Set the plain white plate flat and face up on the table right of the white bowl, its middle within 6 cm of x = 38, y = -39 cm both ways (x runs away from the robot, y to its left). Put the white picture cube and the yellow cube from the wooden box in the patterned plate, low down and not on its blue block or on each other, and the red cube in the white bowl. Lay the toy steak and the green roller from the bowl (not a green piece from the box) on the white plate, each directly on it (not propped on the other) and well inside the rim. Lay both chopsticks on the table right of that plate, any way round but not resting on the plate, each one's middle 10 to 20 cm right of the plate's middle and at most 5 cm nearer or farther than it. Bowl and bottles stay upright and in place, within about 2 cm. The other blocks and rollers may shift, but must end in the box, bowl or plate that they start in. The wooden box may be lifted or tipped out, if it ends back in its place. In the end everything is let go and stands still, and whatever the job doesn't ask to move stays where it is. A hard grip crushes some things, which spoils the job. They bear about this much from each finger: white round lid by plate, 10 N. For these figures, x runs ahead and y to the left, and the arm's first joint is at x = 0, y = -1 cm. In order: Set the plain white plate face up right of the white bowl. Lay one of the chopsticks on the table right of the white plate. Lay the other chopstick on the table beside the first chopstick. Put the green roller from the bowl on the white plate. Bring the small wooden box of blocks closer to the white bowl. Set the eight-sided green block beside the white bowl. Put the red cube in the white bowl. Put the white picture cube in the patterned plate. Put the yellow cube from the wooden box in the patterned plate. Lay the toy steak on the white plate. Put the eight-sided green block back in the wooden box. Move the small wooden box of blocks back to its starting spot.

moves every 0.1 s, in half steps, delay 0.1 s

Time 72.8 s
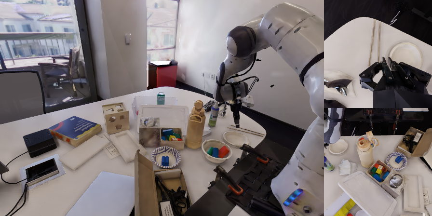C528 R628651474529595489465500406016e583507402

R444480435504486524500
R444476435504486526532
R442474438506486528532
R438474432506484530529
R452476445504488524520
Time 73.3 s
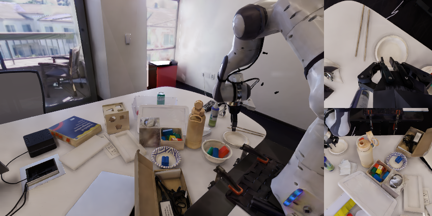C528 R616649462517598494474498403037e586495398

R452474445506488524511
R446474443506486526500e563440478
R440474436506486528500e571440475
R455476449506488524500
R459472449505488522500
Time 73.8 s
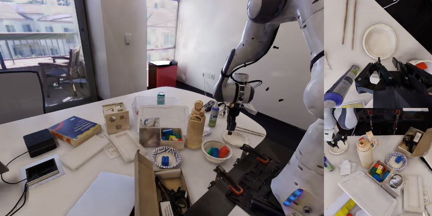C528 R604646451503600497482498402048e595486395

R454472445508486524500
R444472437508484526500
R459478449505488520500
R461476448505488520500
R457476449505488522500
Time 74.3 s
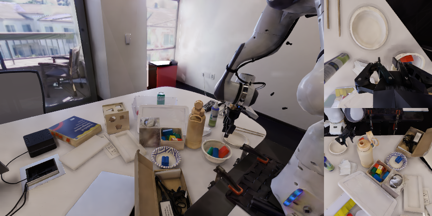C528 R594643440490599500490499401048e606480391

R446476441508486526500
R461480454505488520500
R463480452505488520500
R461482454507488520500
R457482455507488520500
